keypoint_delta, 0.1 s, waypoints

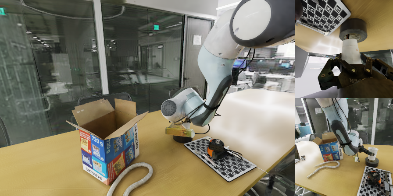R 217 397 812, 39 55 74, -91 10 41, 78. Camera 526, -1 29 96, 100 2 0

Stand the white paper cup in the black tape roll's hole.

R496509508496501501504501497
